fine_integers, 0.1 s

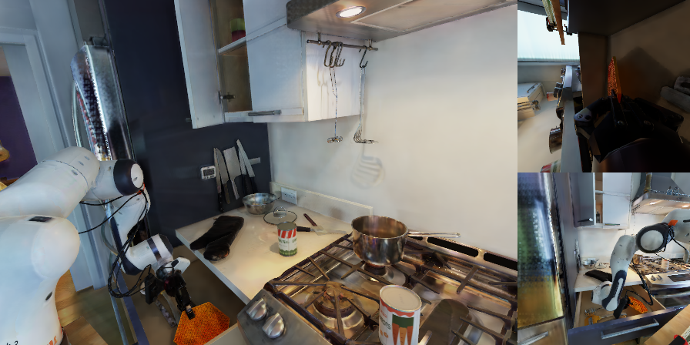R 390 117 -126, -20 -89 -40, 7 39 -92, 8. Camera -8 -572 552, 75 62 -24, 62 -78 -8
38979,11671,-12582,-2557,-25162,16428,846

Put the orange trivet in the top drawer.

37702,11062,-12711,-3151,-24618,16742,2
